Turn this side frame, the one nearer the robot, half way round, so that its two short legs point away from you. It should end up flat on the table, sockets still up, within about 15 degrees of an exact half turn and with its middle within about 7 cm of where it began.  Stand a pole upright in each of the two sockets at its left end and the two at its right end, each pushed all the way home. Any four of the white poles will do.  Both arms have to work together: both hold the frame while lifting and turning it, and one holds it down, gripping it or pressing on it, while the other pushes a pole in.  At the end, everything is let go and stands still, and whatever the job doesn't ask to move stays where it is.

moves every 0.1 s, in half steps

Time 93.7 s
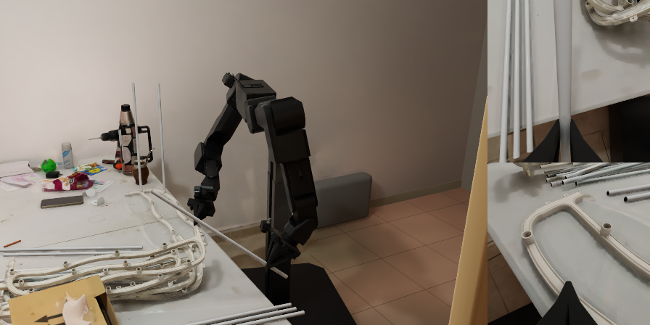C520 R452720686475545414404499528000e451684801 L515699581436576486481502598009e519589596

R494512509 L433470647505516529492
R494512509 L431472651505518529492
R494512509 L431472649506518527492
R494512509 L427472648505518529492
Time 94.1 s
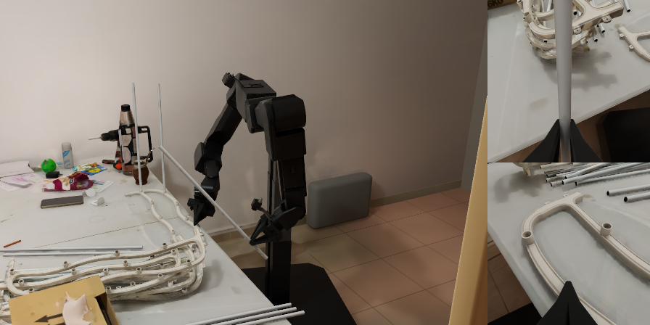C520 R452720686475545414404499528000e451684801 L503693605422563495496503600009e520589596

R494512509 L421474647507518532492
R494512509 L410482649511518530492
R494512509 L400480642511518532492
R494512509 L388478627515516535492
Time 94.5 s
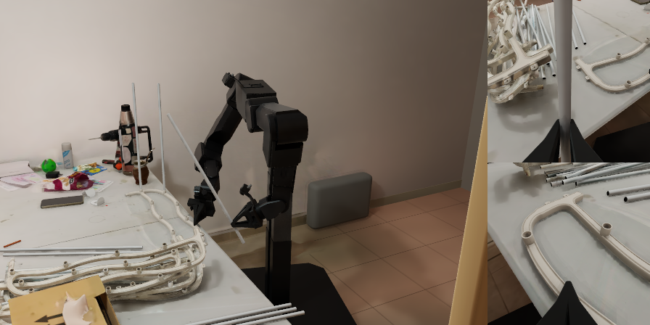C520 R452720686475545414404499528000e451684801 L487690630412546507509503600009e521598594

R494512509 L385482619516516535492
R494512509 L377482605514518537492
R494512509 L375484597515518535492
R494512509 L370482588513516535492
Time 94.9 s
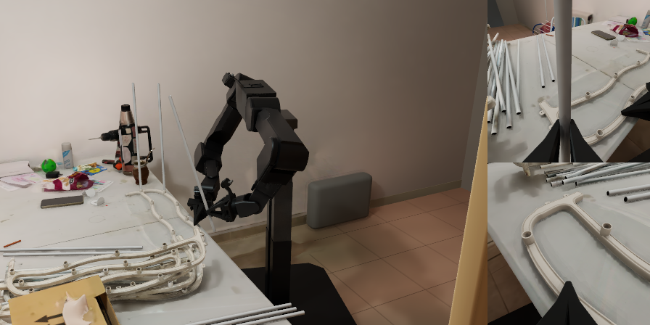C520 R452720686475545414404499528000e451684801 L465688650406526522523498597009e522616594

R494512509 L369486580511516534492
R494512509 L379490569509516534492
R494512509 L389494561507512532492
R494512509 L414504545504510525492e476584522
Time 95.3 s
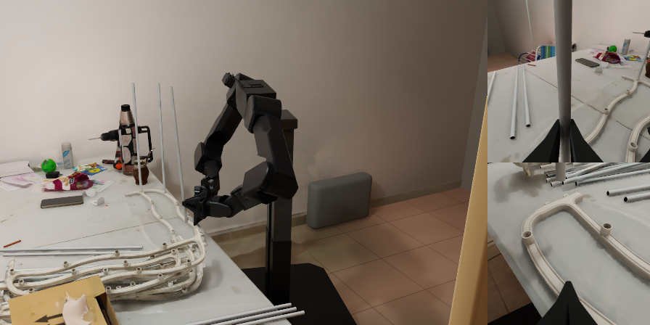C520 R452720686475545414404499528000e451684801 L443686665406504534534499594009e516635597

R494512509 L431508535503508521492e480570523
R494512509 L455526513500502510492
R494512509 L472538512
R494512509 L481538503
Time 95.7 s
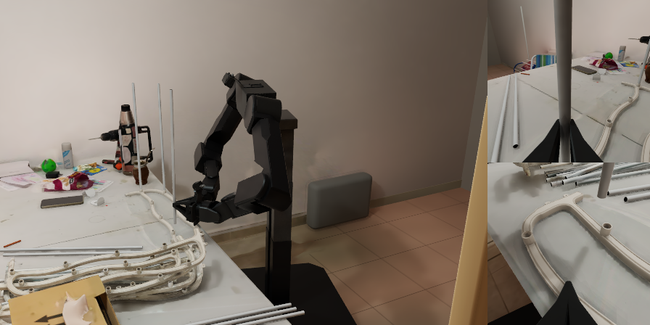C520 R452720686475545414404499528000e451684801 L436691668407498536536501593009e514645600

R494512509 L489536504
R494512509 L496526501
R494512509 L499512504
R494512509 L499504504
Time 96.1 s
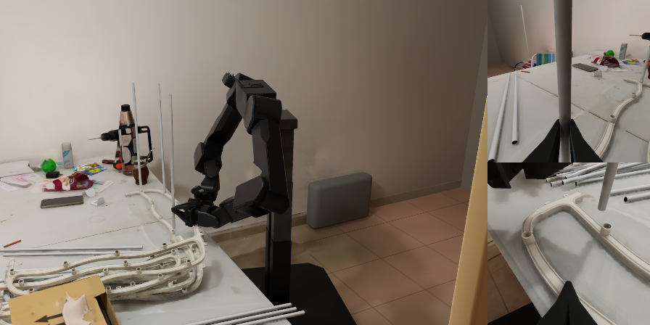C520 R452720686475545414404499528000e451684801 L435694668407498536536501593009e513647601

R494512509 L499502504
R495512507 L499502504
R494512509 L499502506
R494512509 L499502506
R494512509 L499502504
R494512509
R494512509
R494512509
R494512509
R494512509
R494512509 L499502506
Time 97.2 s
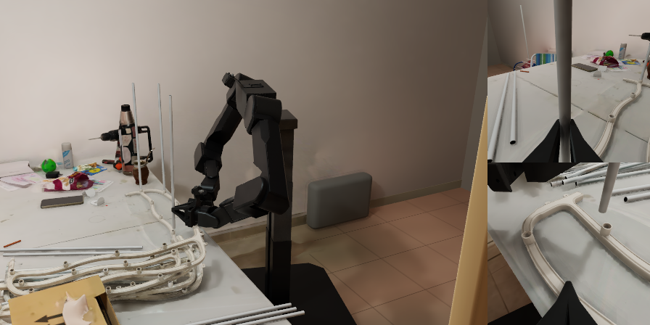C520 R452720686475545414404499528000e451684801 L435695669407498536536501593009e512648602

R494512509 L498504514
R494512509 L497506518
R494512509 L497506516
R494512509 L499510508
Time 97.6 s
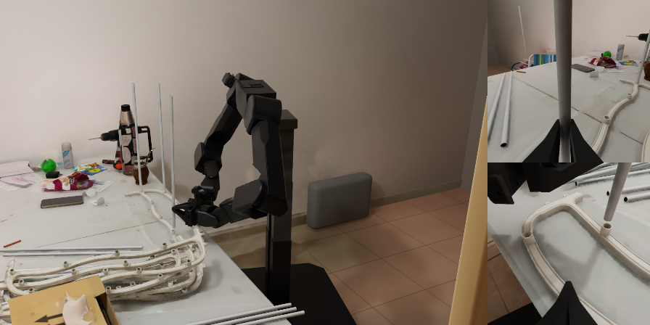C520 R452720686475545414404499528000e451684801 L434696672407497537537500593009e512651603

R494512509 L500512500
R494512509 L499516496
R494512509 L498514498
R494512509 L500516500
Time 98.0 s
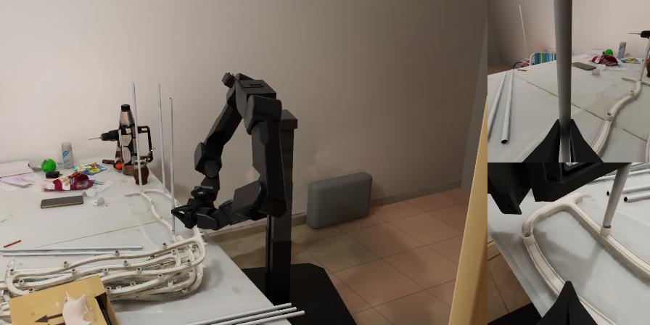C520 R452720686475545414404499528000e451684801 L434698672407498536536501593009e511652604

R494512509 L500514500
R494512509 L500510498
R494512509 L500506498
R494512509
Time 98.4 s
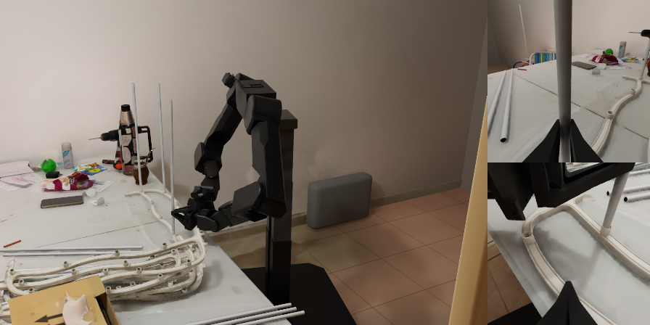C520 R452720686475545414404499528000e451684801 L434699671407498536536501593009e511653604

R494512509
R494512509
R495512507
R494512509
R494512509
R494512509
R494512509
R494512509
R494512509
R494512509
R494512509 L502508500
R494512509 L500518500
R494512509 L500526500
R494512509 L502528500
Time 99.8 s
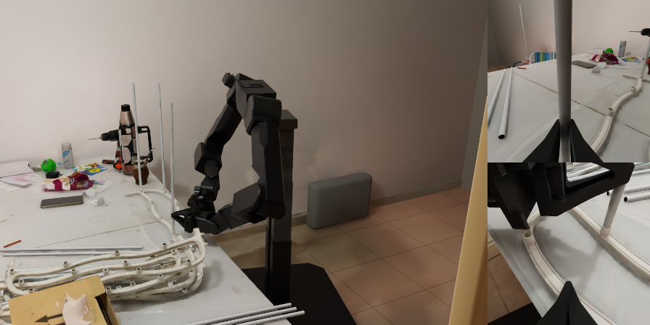C520 R452720686475545414404499528000e451684801 L434702672407497536536501593009e511655605

R494512509 L502526500
R495512507 L502526500
R494512509 L500520500
R497512508 L502516500
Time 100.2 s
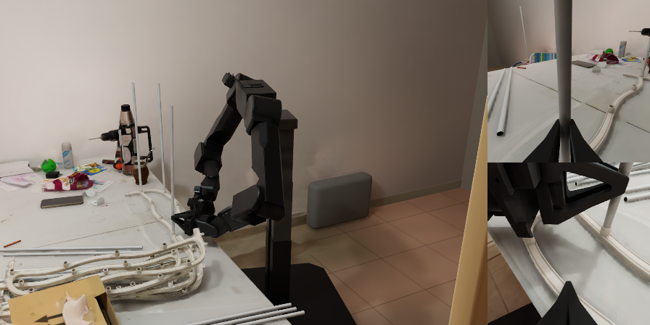C520 R452720686475545414404499528000e451684801 L433704672407496536536501593009e510656606

R497512508 L502510500
R497512508 L502510498
R497512508 L502510500
R497512508 L502512500
R497512508 L502510498
R497512508 L502510498
R497512508 L502510500
R497512508 L502510498
R497512508 L502510500
R497512508 L502510500
R497512508 L502510500
R497512508 L502510500499500496522
R497512508 L502510498499500496522
R497512508 L502508498500500498518
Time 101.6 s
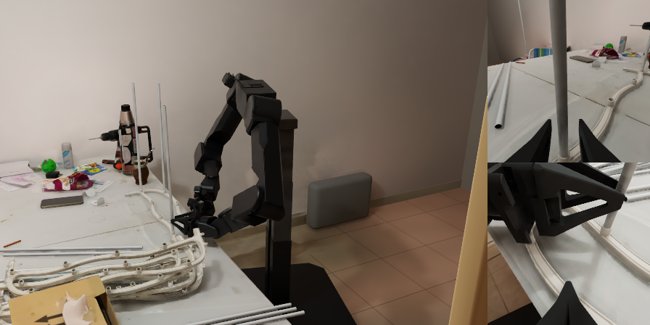C520 R452720686475545414404499528000e451684801 L434707672407499537537501593028e510657606

R497512508 L498490498
R497512508 L496490499
R497512508 L496492499
R497512508 L498492500
R497512508 L522484489
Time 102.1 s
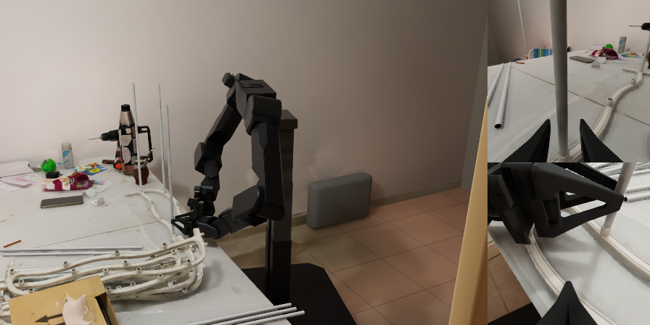C520 R452720686475545414404499528000e451684801 L435707672407498537537500593029e511655606

R497512508 L548474480
R497512508 L580472455498496488500
R497512508 L594474432495494479500
R497512508 L604470420497492469500
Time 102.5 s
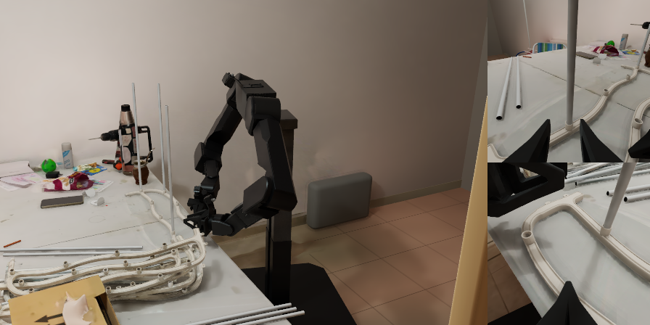C520 R452720686475545414404499528000e451684801 L449703663406507533533497594029e518644600

R497512508 L607472414498488461500
R497512508 L610470413498488461500
R497512508 L611472415499490459500
R497512508 L611476415499490457500
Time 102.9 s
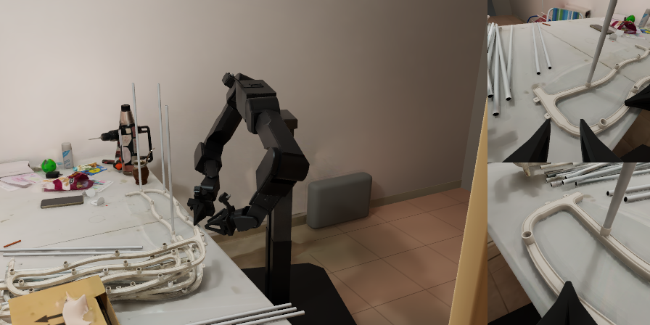C520 R452720686475545414404499528000e451684801 L470699645409533524522489597029e523618594

R497512508 L610476409497490457500
R497512508 L605480404495490457500
R497512508 L602486397493488456500
R497512508 L596494384493486454500
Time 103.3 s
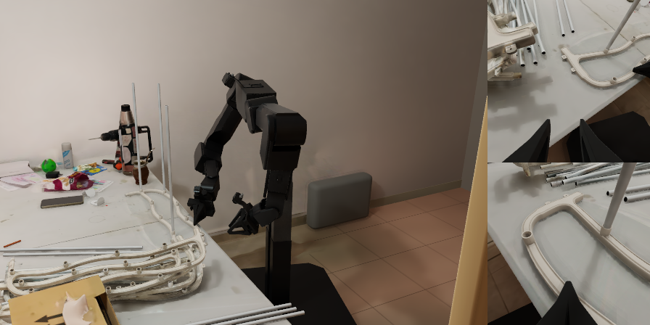C520 R452720686475545414404499528000e451684801 L490697628421559518509482598029e520595595

R497512508 L594504370490486450500e463418518
R497512508 L584508358486486449500e463434516
R497512508 L574510356488488447500
R497512508 L557510351489488454500
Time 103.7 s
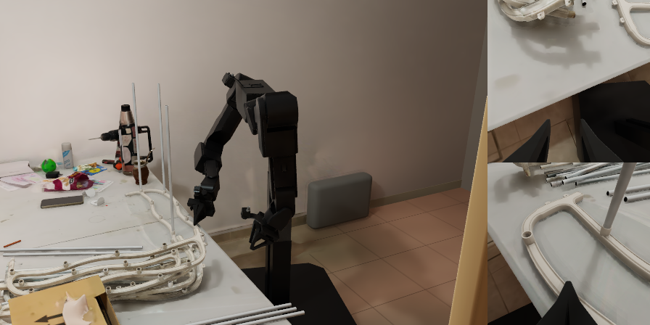C520 R452720686475545414404499528000e451684801 L507701606448584511491482598029e514585597

R497512508 L559510341487488453500
R497512508 L559510341486488451495
R497512508 L555508339485488453495
R497512508 L546508356488490460495
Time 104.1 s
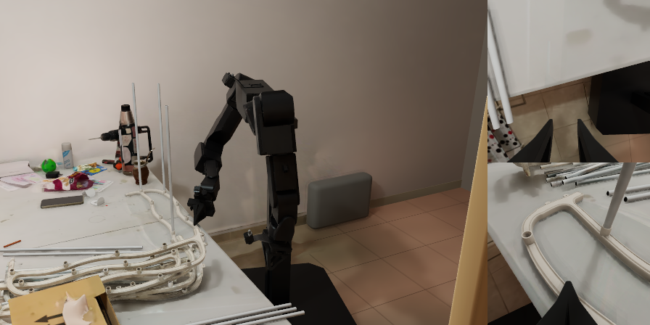C520 R452720686475545414404499528000e451684801 L520704580481598504477491597024e512585597

R497512508 L544512369490490464500
R497512508 L534514406494490473500
R497512508 L523510425493494481500
R497512508 L508502453493496491500
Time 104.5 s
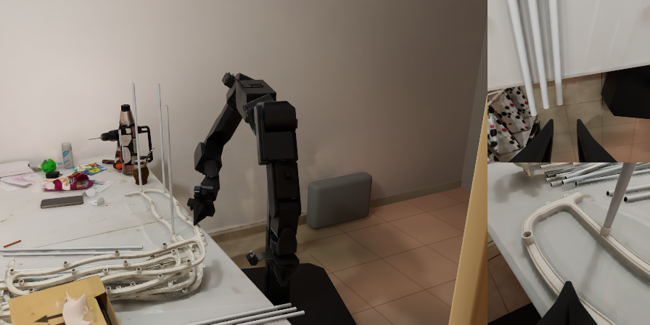C520 R452720686475545414404499528000e451684801 L527706564500600501470499595023e514590596

R497512508 L498500477
R497512508 L499500496
R497512508
R497512508
R497512508
R497512508
R497512508
R497512508
R497512508
R497512508
R497512508
R497512508
R497512508 L483516493
R497512508 L468534487
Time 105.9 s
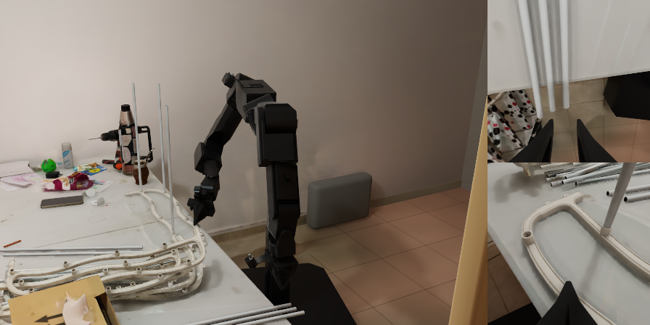C520 R452720686475545414404499528000e451684801 L526708562501600500470500595023e515592595

R497512508 L452548484
R497512508 L450548482
R497512508 L449540479
R497512508 L455534478497502506500
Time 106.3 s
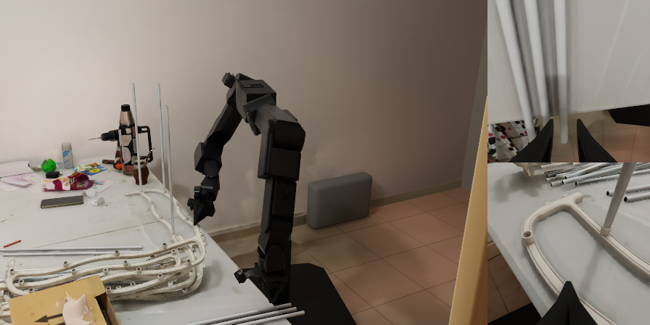C520 R452720686475545414404499528000e451684801 L518718560502600501470499595023e520601594

R497512508 L470524485
R497512508 L480516489
R497512508 L489510492
R497512508 L491510492
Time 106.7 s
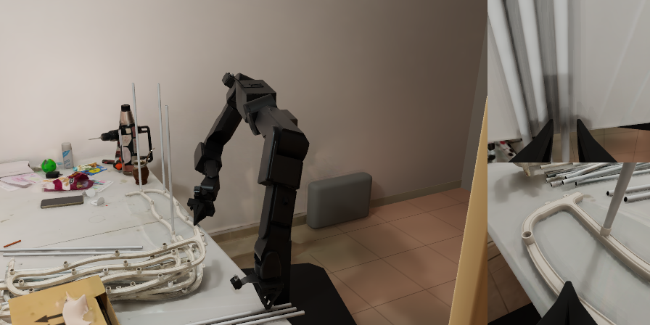C520 R452720686475545414404499528000e451684801 L516721559500600501470500595023e522606594

R497512508 L493514495
R497512508 L492516497
R497512508 L490514496
R497512508 L490512496
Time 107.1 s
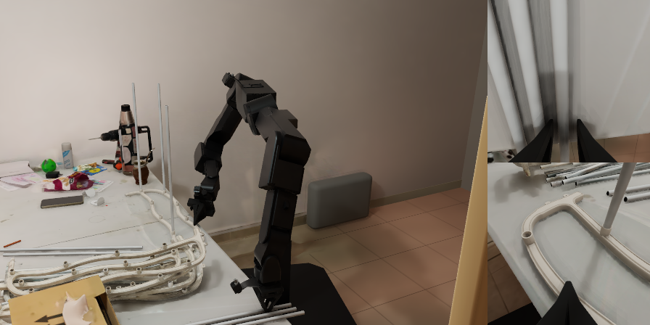C520 R452720686475545414404499528000e451684801 L516725559500600501470499595023e523609594

R497512508 L493506495
R497512508 L493502495
R497512508 L495502495
R497512508 L495502495
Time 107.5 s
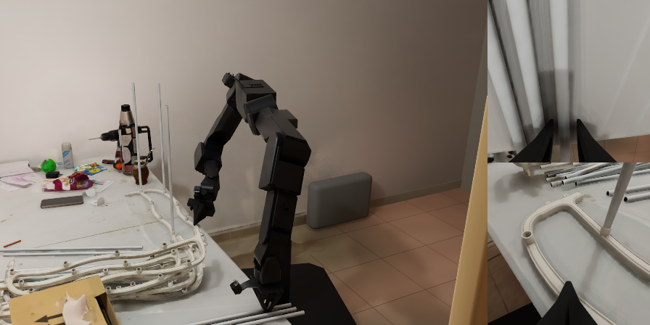C520 R452720686475545414404499528000e451684801 L516725559501600501470499595023e524610594

R497512508 L494502497
R497512508 L494502497
R497512508 L494502497
R497512508 L494502497
R497512508 L494502497
R497512508 L494502497
R497512508 L494502497
R497512508 L494502497
R497512508 L494502497
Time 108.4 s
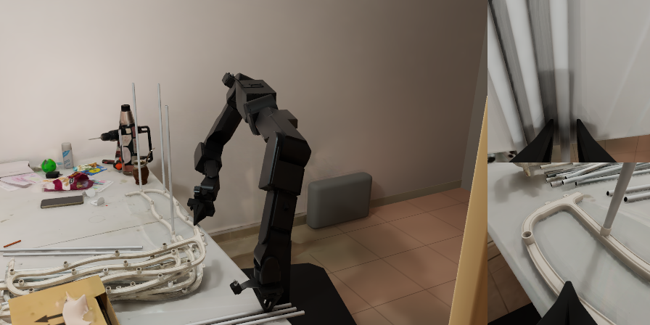C520 R452720686475545414404499528000e451684801 L516725559501600501470499595022e524610594

R497512508 L494502497498498502478
R497512508 L494502497500498502478
R497512508 L497502504502500500490
R497512508 L498502502500500500492
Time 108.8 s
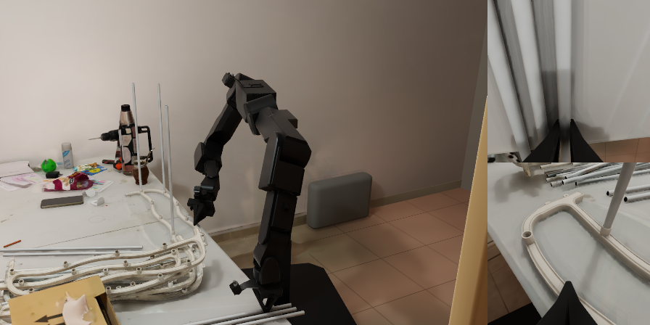C520 R452720686475545414404499528000e451684801 L516725558501600500470500595009e524610594

R497512508 L498502502500500502492
R497512508 L497502504500500502492
R497512508 L511476508499500504492
R497512508 L526450512499500508492
